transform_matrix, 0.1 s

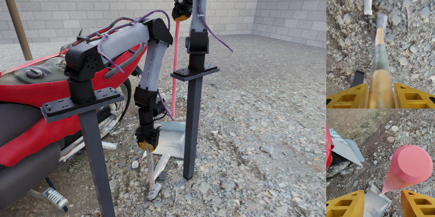R 376 -466 778, 71 -9 -70, -15 -99 -2, 34. L 38 -6 294, -7 0 -100, -85 -52 6, 22. Camera -531 367 853, 69 -55 -47, -62 -78 0
right matrix: 0.692 -0.151 0.706 0.376 -0.120 -0.988 -0.093 -0.466 0.712 -0.021 -0.702 0.778; gripper: 0.034
left matrix: 0.521 -0.850 -0.073 0.038 -0.853 -0.522 -0.002 -0.006 -0.037 0.063 -0.997 0.294; gripper: 0.022

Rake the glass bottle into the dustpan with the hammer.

right matrix: 0.683 -0.140 0.716 0.377 -0.116 -0.990 -0.083 -0.465 0.721 -0.026 -0.693 0.778
left matrix: 0.520 -0.846 -0.118 0.025 -0.854 -0.518 -0.045 0.000 -0.023 0.124 -0.992 0.283; gripper: 0.000
